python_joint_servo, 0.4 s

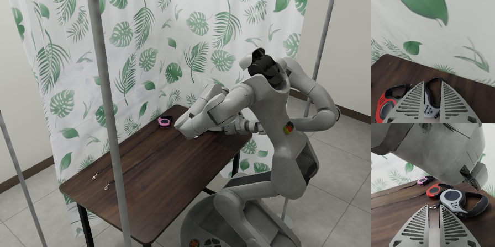R joints -120 3 -6 -138 10 -3 -3, 322 -196 83, 91 0 -42, -12 -96 -26, 25. L joints 6 1 76 -103 -77 66 50, 364 -303 104, 37 -53 -77, -90 -41 -15, 38. Camera -562 1275 1283, 49 -66 -56, -81 -59 0
right.servo_j([-2.091, 0.049, -0.102, -2.408, 0.182, -0.045, -0.053])
right.gripper.move(0.025)
left.servo_j([0.099, 0.023, 1.324, -1.806, -1.348, 1.145, 0.879])
left.gripper.move(0.038)

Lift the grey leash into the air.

right.gripper.move(0.026)
left.servo_j([0.096, -0.044, 1.322, -1.694, -1.498, 1.107, 0.985])
left.gripper.move(0.042)
